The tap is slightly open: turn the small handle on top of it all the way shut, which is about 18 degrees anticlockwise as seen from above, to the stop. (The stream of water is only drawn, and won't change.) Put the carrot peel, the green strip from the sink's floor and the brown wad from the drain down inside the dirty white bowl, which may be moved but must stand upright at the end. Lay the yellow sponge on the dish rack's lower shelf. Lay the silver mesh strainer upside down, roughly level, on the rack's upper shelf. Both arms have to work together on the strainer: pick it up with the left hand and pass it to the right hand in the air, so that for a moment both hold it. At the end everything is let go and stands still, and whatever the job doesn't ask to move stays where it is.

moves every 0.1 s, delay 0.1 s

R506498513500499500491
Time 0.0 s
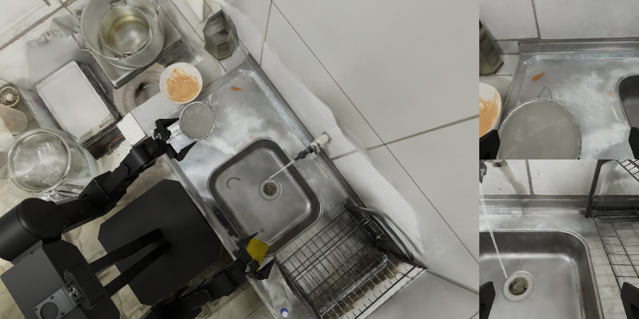C584 R521741203576537553558499418099e438766132 L454741301574537556560502420100e359765244

R511497527500498501491 L501501498
R521493546499498501478 L501501498
R522493559500497502484
R522494566501495503475
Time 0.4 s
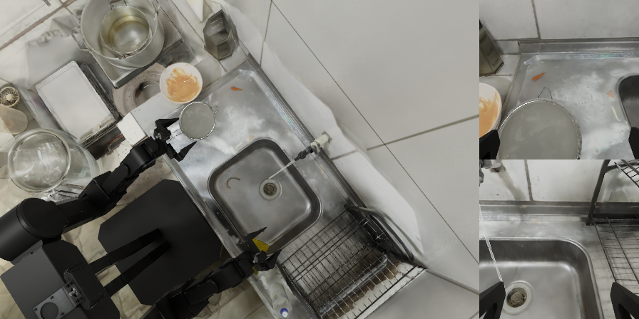C584 R528738213577537553557498418078e446765140 L454741301574537556560502420100e359765244

R523497563499496503485
R524498562498496503476
R522497564499496503485e538478540
R523497563499496503475e538474537
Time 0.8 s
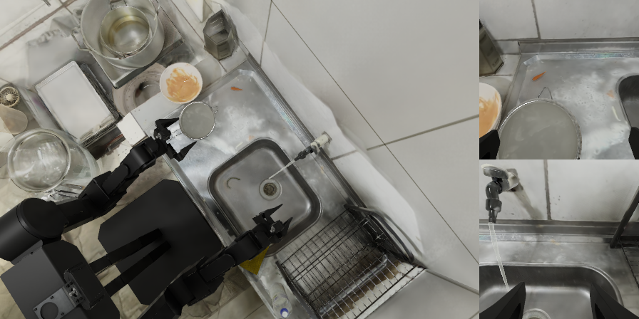C584 R539735235574538555560500420046e460759159 L454741301574537556560502420100e359765244

R522498563497495502484
R523499561498496503476
R520499564498496503486
R519503558497496503488
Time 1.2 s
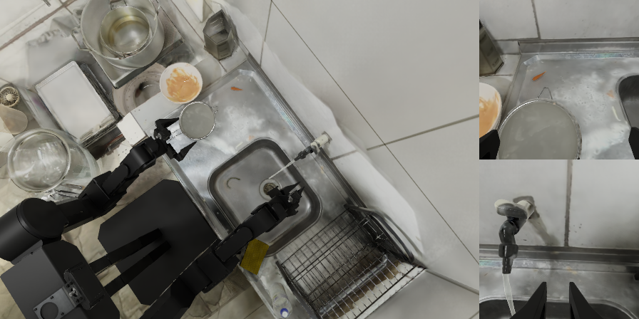C584 R551731257572539558562500422013e474748173 L454741301574537556560502420100e359765244

R517506552497496503500e528462529
R513511539497498503495e523468519
R511513529495498501500
R506513515497499502500
